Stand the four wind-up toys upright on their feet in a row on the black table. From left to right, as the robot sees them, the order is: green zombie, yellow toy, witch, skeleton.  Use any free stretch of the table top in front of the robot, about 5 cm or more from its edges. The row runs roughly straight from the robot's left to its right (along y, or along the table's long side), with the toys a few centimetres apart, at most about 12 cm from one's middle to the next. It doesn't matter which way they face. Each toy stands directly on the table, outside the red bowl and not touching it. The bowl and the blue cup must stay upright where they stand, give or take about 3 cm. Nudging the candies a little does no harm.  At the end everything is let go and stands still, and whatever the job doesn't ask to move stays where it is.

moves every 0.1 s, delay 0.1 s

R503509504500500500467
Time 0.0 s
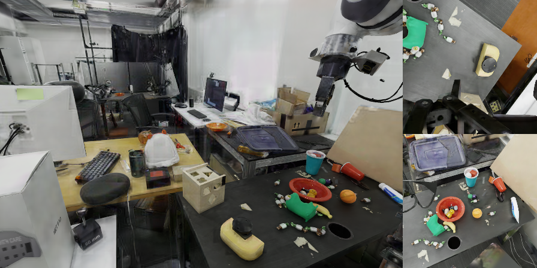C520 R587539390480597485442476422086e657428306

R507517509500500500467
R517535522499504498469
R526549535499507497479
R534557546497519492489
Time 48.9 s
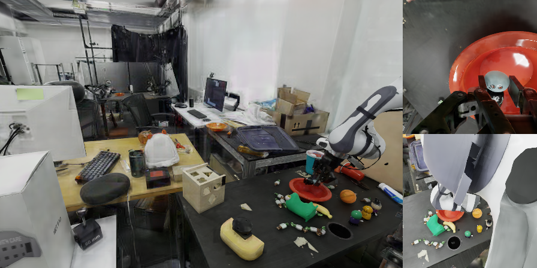C520 R637632448475596516499516401031e673483374

R499495490
R498499492
R498500496
hold
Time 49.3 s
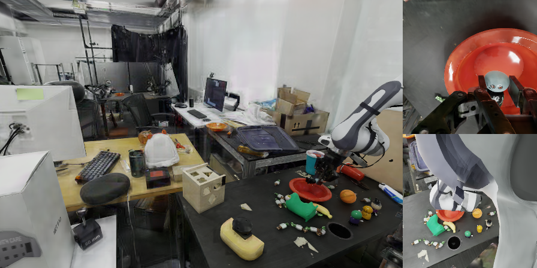C520 R638630445475596514499515401031e674479372

R500498502
R500498502
R500499502
hold
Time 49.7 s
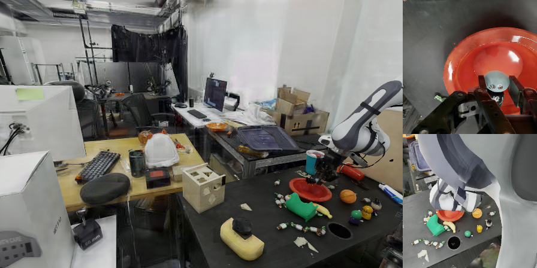C520 R638629445475596515499515401031e674479372

hold
hold
hold
R504491499500503501490
R507481498500506502490
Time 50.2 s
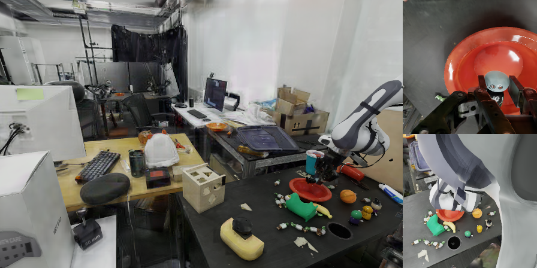C520 R637629446475596515498515401031e674478372

R515468495499518505490
R521458492499528509490
R526456489498539513490
R528458488497545515490
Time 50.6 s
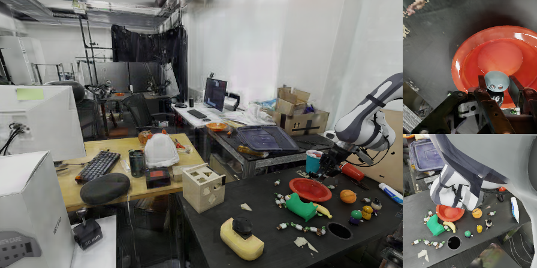C520 R641621446471594518478512403031e678473368

R529464486496548518490
R529468487496549519490
R530472488495549521490
R531475489494549522490
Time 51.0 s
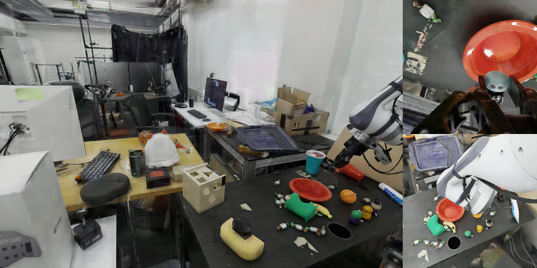C520 R649610442465589528435498424031e691467358

R533478490493548524490
R534481492493548525490
R535487493493547527490
R536491494492547529490
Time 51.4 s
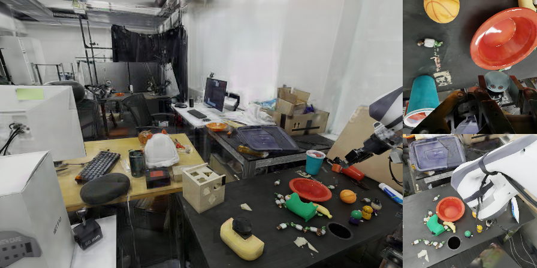C520 R659603438460583538411473464031e705467346

R536495495491546531490
R537498497491546532490
R537501498490545533490
R537504499490544535490
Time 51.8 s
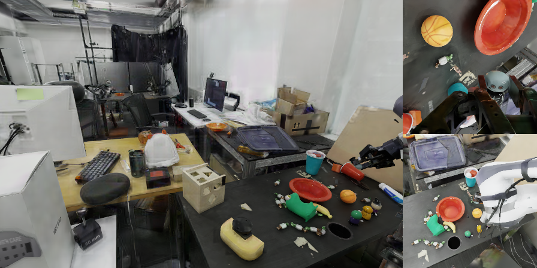C520 R670601433455575548417445509031e720474332

R537508499489542536490
R536510499489540538490
R536514501488539540490
R536517503487538541490
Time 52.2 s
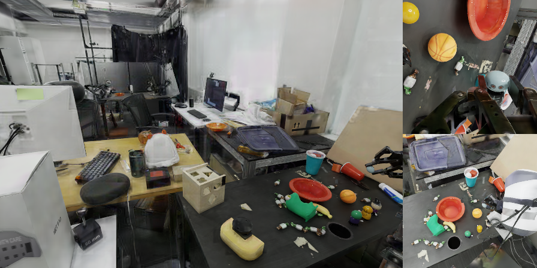C520 R680603429452566558452425546031e730484317

R535522504487536542490
R534527503486534543490
R532533502485532544490
R531536501484530544490
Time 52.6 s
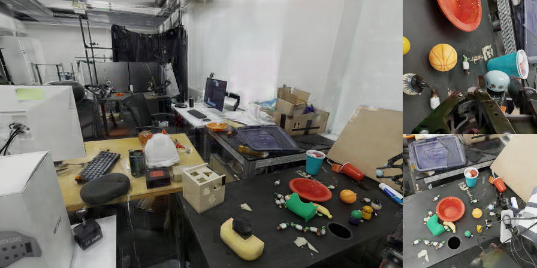C520 R689607427448553567505424564031e734494308

R529539501483528545490
R528540501482527546490
R527546501481525547490
R526552501481523548490
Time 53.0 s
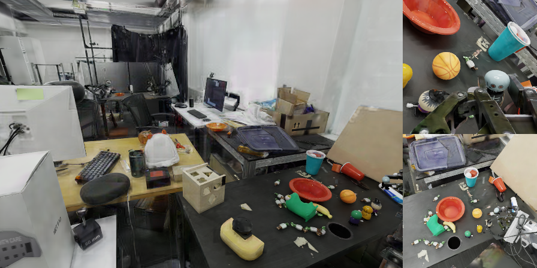C520 R697615425446539575555449566031e736501305

R521559501484517539490
R517563502487512529490
R510558504491507518490
R505552504494504511490
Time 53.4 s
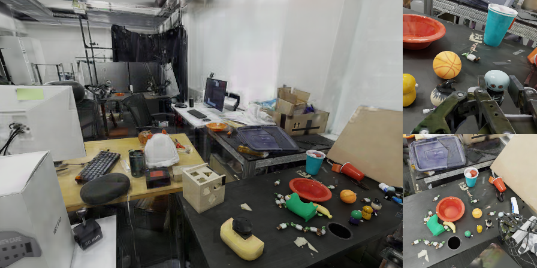C520 R703627423447529579579483559031e736510307

R502543504496502506490e494527525
R501536502496500504490e494520524
R500528501496500502490
R500522500496500501490
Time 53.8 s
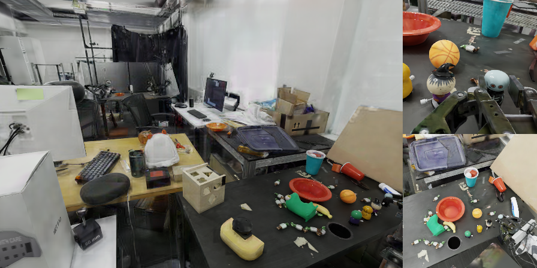C520 R704635424447527580581489557031e735516311

R499518499497500501490
R499517498497500502490
R498517497497500502490
R498518497497500502490
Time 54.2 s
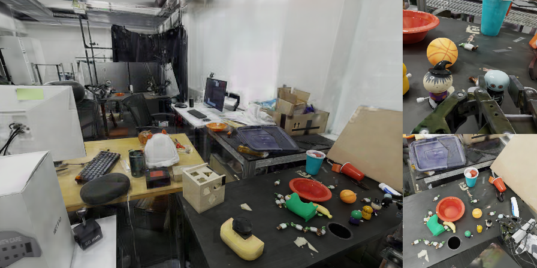C520 R705636425447527580581489557031e735517313

R497516498
R497511499
R499505500
R500501500
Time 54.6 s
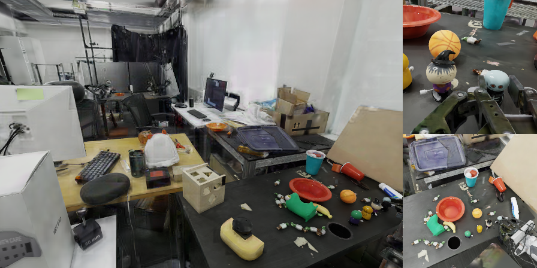C520 R704640424447528580582492557031e734519314

hold
R501498499
R500498499
R500498499
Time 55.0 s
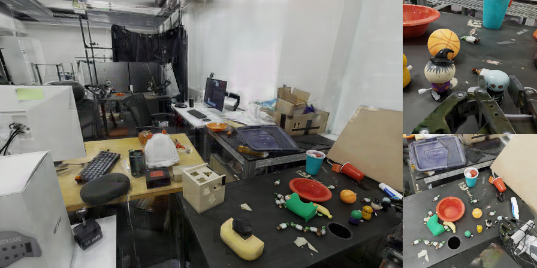C520 R704640424447528580582492557031e734520314

R499498499
R500498499
R499498499
R500498499
R499498499
R499498499500499499522
R499498499500499499522
R499498499500499499522
R499498499500499499516
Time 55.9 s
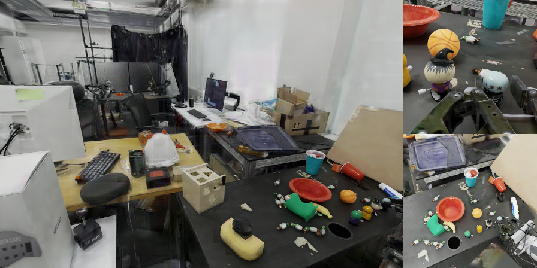C520 R704640424447528580582492557042e734519314

R502491495500499499507e501485504
R504485491e502478501
R510466483
R515450477
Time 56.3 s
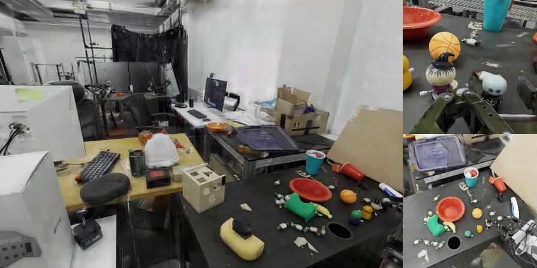C520 R705638424446528579581491558053e735516314

R516435474
R516426473
R511436477
R506449480e492442488
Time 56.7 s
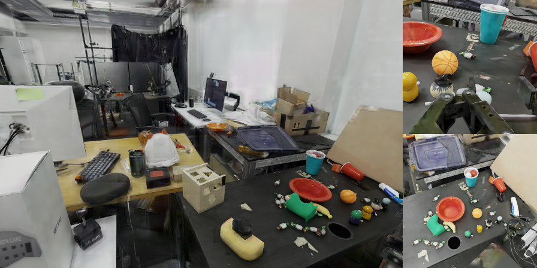C520 R710621418446527579580490559053e735502309

R501469487e493462496
R499484493
R499494497
hold
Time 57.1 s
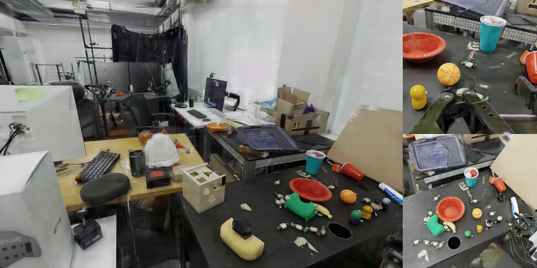C520 R711611414445529579580490559053e734490306

R502500500
R503500500
R503500501
R502500501
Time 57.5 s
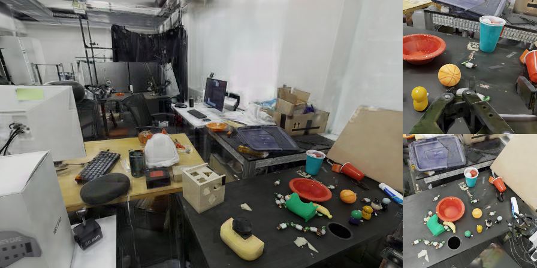C520 R711611414446528579581492558053e734489306

hold
hold
hold
hold
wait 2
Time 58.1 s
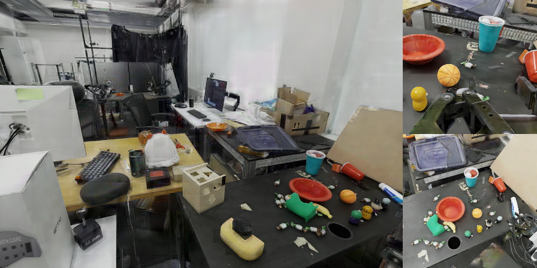C520 R711611414446528579581492558053e734489306

hold
hold
hold
hold
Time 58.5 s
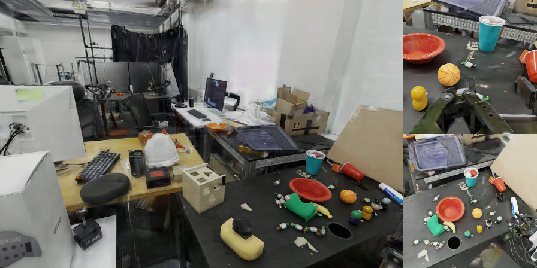C520 R711611414446529579581491558053e733489307

hold
hold
hold
hold
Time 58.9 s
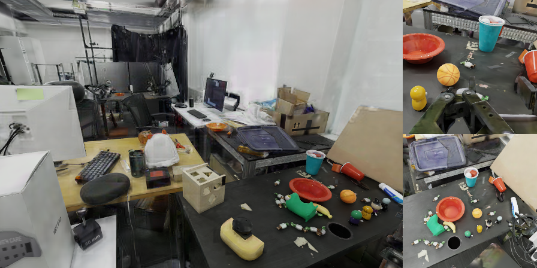C520 R711611414446529579581491558053e733489307

hold
hold
hold
hold
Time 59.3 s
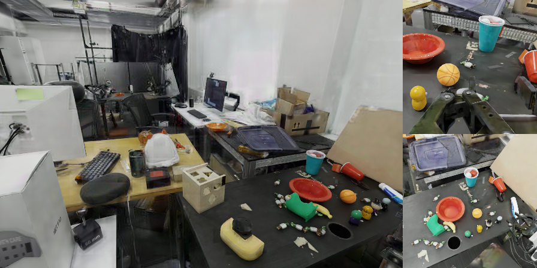C520 R711611414446529579581491558053e733489307

hold
hold
hold
hold
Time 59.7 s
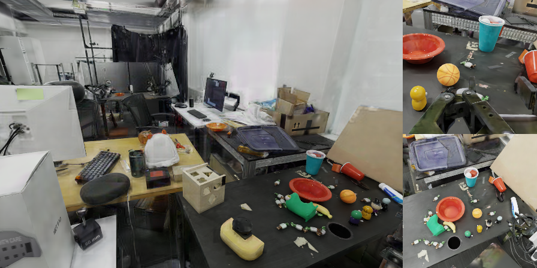C520 R711611414446529579581491558053e733489307

done
